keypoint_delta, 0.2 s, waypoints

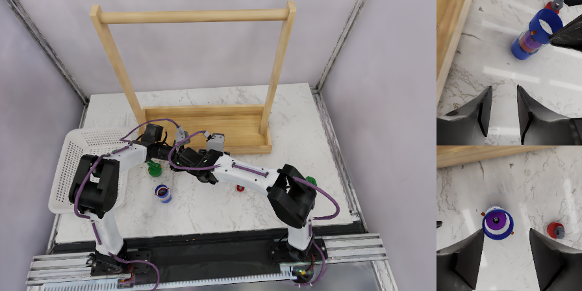R -22 868 396, 16 77 62, 98 -7 -17, 57. L -122 909 439, 89 46 4, 21 -33 -92, 30. Camera 965, -1 87 50, 100 1 0

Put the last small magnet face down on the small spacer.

R521469493520521467483529457 L500500500501499496499502504
